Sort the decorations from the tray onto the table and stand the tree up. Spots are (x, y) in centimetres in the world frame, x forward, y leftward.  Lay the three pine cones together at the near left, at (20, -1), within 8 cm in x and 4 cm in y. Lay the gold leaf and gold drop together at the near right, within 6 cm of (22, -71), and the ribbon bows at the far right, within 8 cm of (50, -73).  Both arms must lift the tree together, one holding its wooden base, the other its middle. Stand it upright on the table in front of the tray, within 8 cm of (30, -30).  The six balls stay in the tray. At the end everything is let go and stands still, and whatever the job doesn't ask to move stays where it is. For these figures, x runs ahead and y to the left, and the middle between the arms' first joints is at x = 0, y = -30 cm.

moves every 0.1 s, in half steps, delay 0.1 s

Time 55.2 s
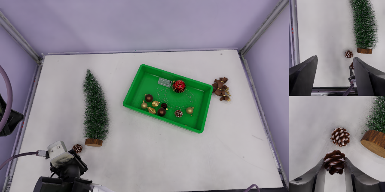C566 R431676262457560568585500553027 L412603284499572570600500502058

R478516505511512507490
R478502505511512511490
R475492504513510513490
R475486504511510514490
R477480503511510514490
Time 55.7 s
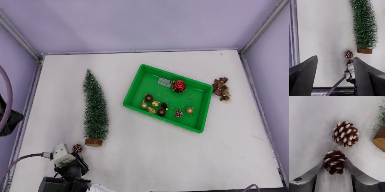C566 R429687262460561568585498552027 L412603284499572570600500502058

R478476502511510514490
R483478501510510513490
R486484501510510510490
R487490500510508510490
R490494500511508507490
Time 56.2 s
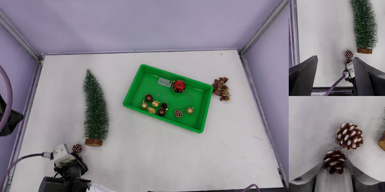C566 R427688263459560569586500551027 L412603284499572570600500502058

R492494499509508505490
R496494498508508504490
R498494497508508504490
R498494497508508504490
R498494497508508504490
R498494497507508502490
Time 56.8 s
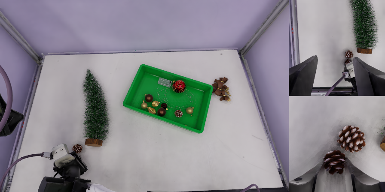C566 R427688263458558570586501551027 L412603284499572570600500502058

R498494497507508502490
R498494497507506502490
R499494496507506502490
R499494496507506502490
R499494496507506502490
R499494496507506502490
R499494496507506502490
R499494496507506502490
R499494496506506501490
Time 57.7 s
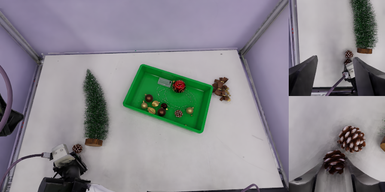C566 R426688263459557571587501550027 L412603284499572570600500502058

R499494498
R500494500
R500494500
R500494500
R500494500
R501494502
R501494502
R501494502
R501494502
R500494500
R500494500500500500514
R500494500500500500513
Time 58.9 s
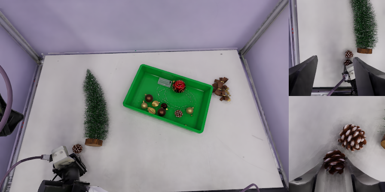C566 R426688263460556573588500548027 L412603284499572570600500502058

R500494500500500500512
R500494500
R500494500
R500494500
R500494500
R503478500501500502500
R504462499501500504500
R510424497502500509500
R518384496504500512500
